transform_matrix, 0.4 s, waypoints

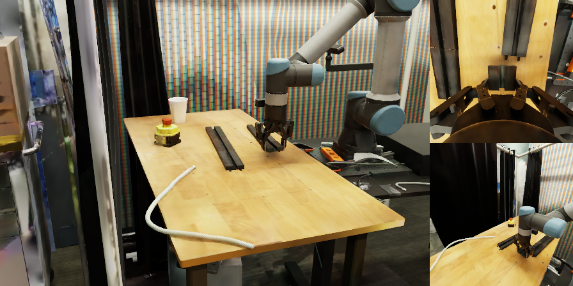R 397 135 45, 0 0 -100, -100 -9 0, 60. Camera 836 1434 530, -16 -93 -33, -98 17 0
matrix: 0.094 -0.996 0.000 0.397 -0.996 -0.094 -0.001 0.135 0.001 0.001 -1.000 0.045; gripper: 0.060

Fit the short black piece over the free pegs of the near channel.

matrix: -0.005 -1.000 -0.003 0.374 -1.000 0.005 0.005 0.123 -0.005 0.003 -1.000 0.037; gripper: 0.020
